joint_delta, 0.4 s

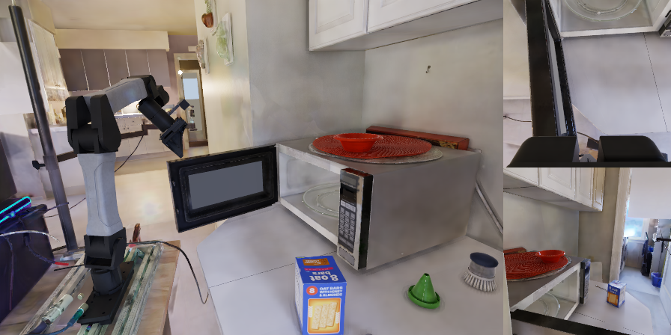R joints 72 98 112 -83 33 55, 166 304 326, 62 12 -77, 18 -98 -1, 0. Camera 295 -607 519, 12 95 -27, 99 -14 -5

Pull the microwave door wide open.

R507459537485591457553
